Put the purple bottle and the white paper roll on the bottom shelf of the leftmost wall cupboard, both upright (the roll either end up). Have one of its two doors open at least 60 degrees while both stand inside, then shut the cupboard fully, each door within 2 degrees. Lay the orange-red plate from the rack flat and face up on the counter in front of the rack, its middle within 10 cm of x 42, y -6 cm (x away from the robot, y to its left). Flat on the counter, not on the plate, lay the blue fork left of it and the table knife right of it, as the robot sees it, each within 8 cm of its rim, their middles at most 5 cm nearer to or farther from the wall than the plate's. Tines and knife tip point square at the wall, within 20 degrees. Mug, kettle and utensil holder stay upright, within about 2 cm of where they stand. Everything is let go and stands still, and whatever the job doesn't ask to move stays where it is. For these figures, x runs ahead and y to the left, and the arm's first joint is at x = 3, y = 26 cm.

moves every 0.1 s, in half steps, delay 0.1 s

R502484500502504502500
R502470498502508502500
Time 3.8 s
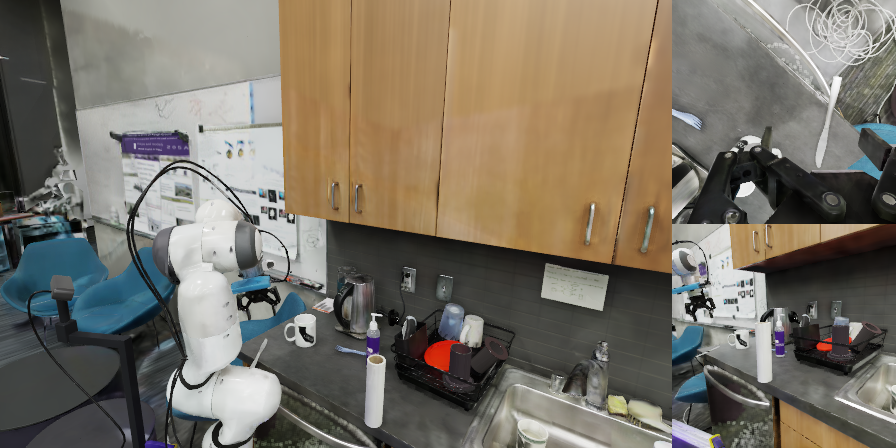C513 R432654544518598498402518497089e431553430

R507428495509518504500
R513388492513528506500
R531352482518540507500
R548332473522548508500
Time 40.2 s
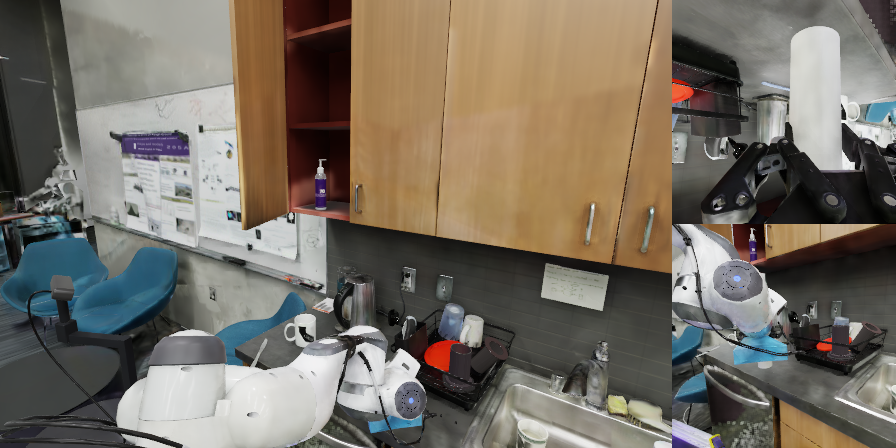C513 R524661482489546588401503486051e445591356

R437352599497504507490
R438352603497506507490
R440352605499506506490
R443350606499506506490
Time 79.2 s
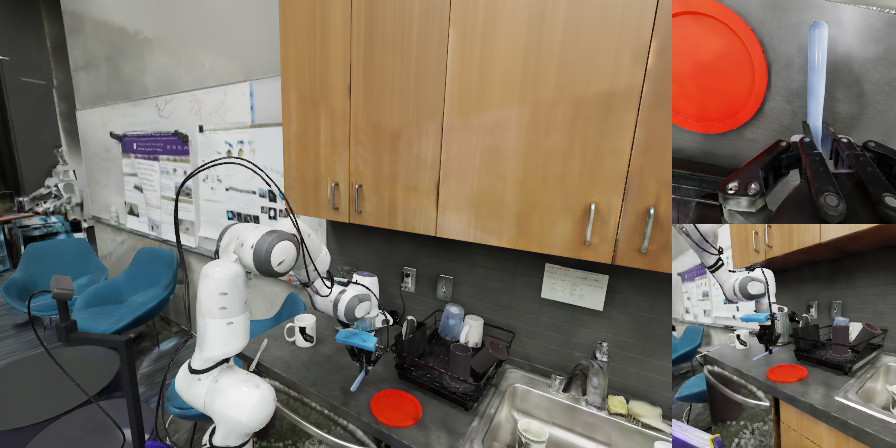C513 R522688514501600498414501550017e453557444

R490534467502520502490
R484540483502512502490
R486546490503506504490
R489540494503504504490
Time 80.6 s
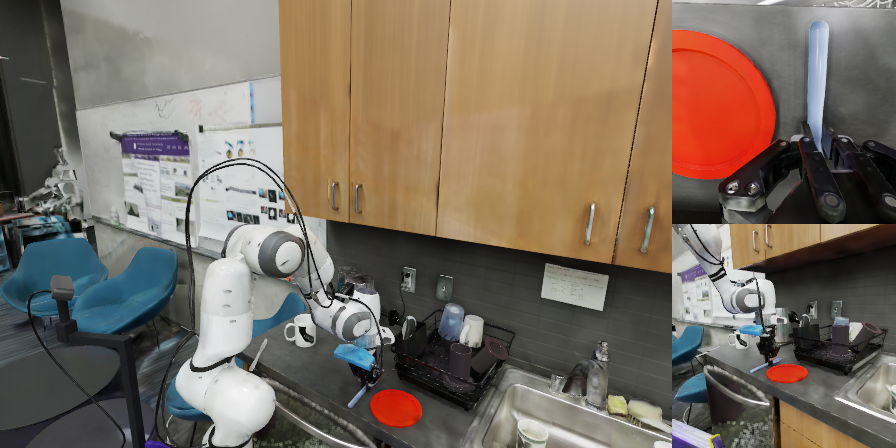C513 R522699509501600500420501560017e455559447

R489504496
R489504496
R489504496
R495500497
R500496500
R500496500500500502516
R500496500500500502516
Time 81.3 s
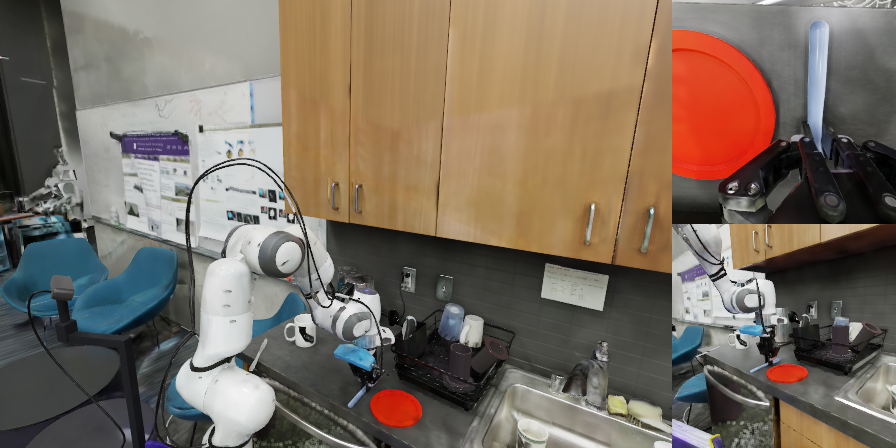C513 R522699509501600500420501560017e455559447

R500496500500500502516
R500496500500498502507
R500478500
R500462502
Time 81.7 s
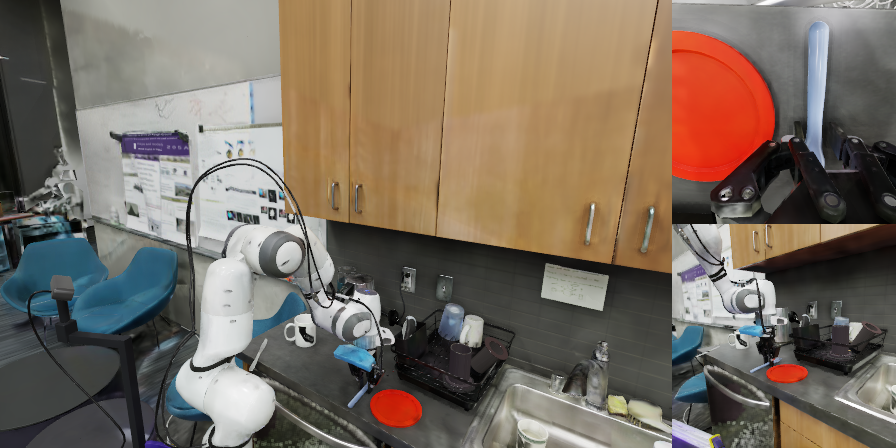C513 R522699509501600500420501560033e455559447

R491442506
R481424508500496502500
R452420515498492502500
R429422524496488503500
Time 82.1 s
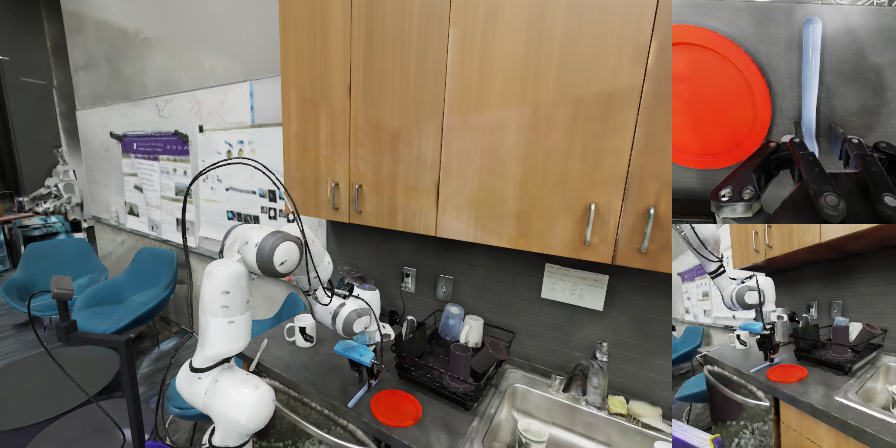C513 R521695511501600501420500559033e454558445

R389432539496484501500
R359440551496482501500
R335448555496478501500
R329450555496478499500
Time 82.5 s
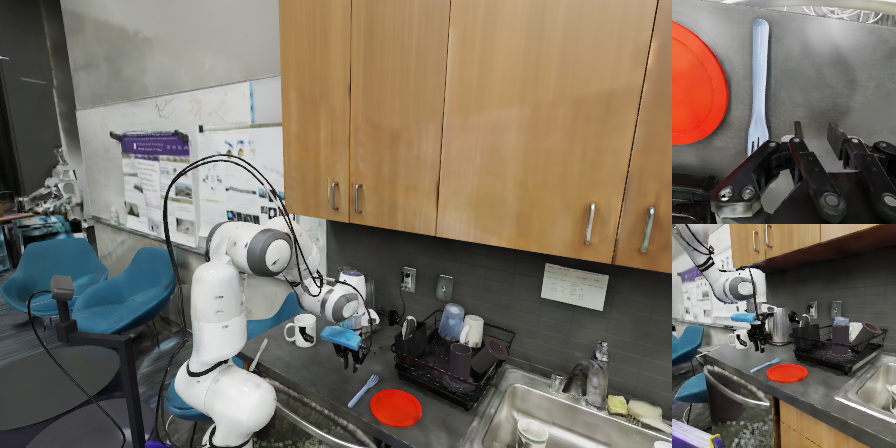C513 R503686522499600502413498550033e447556440

R331450552496478499500
R335448552496478499500
R337448551495476497500
R339448553495478497500
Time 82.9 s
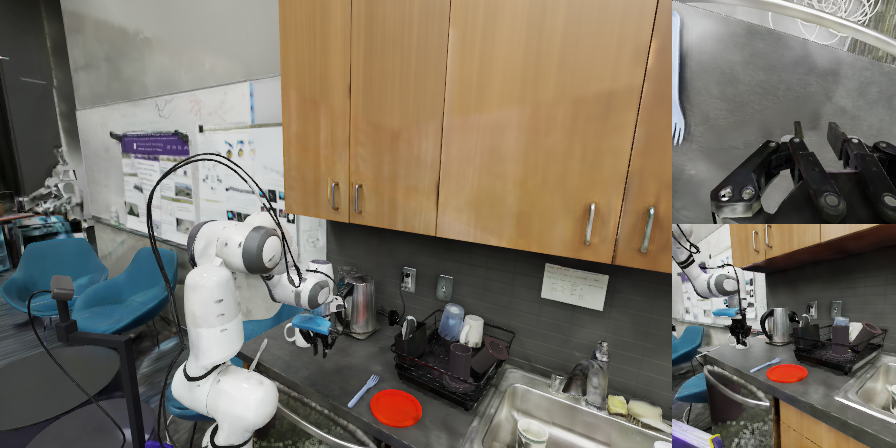C513 R477681534499600502407498537033e441554438

R342448558495478497500
R345448562496478499500
R349448565494478499500
R350452567494480499500
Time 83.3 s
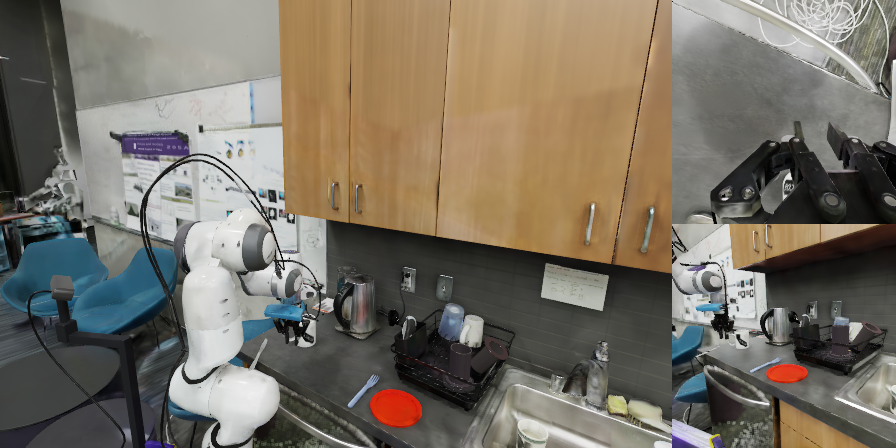C513 R454675543500600503403499525033e437554438

R364458566494482499500
R376466564494484499500
R400472553494486499500
R421476545493490497500
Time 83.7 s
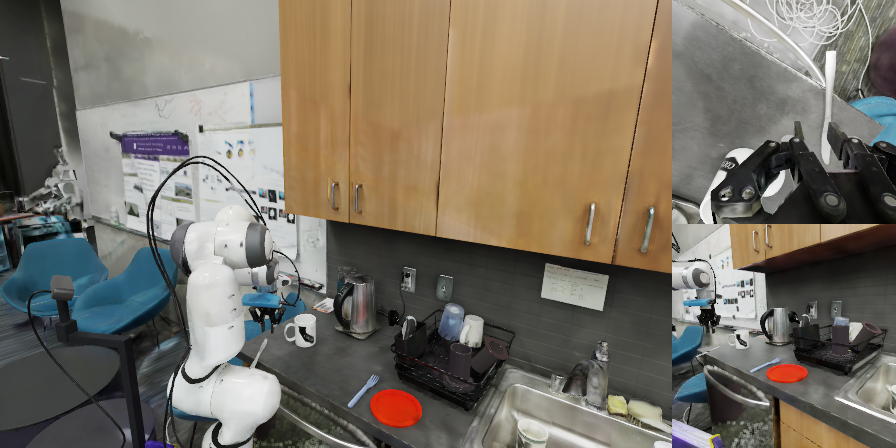C513 R432670553499600503401498514033e435555441

R447480532493494497500
R466484523493496495500
R486486513493500495500
R499488504493502495500
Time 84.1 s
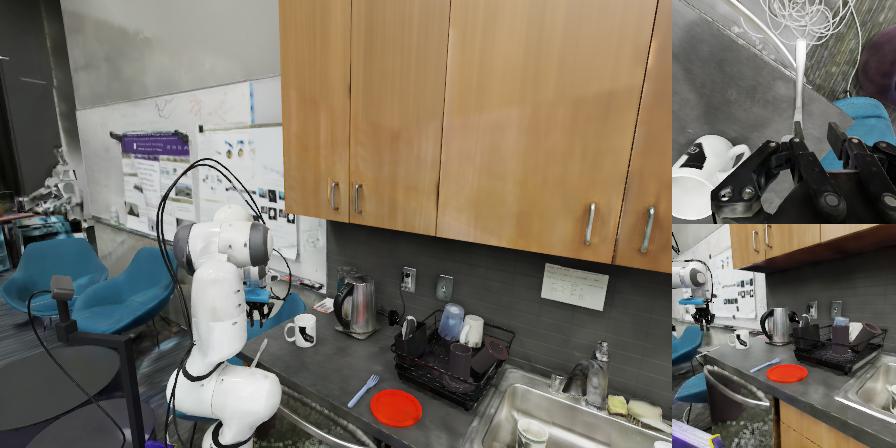C513 R422668558497600503400497508033e434556446

R504488499495502493500
R506488497495502493500
R505488495495502493500
R505488495495502495500
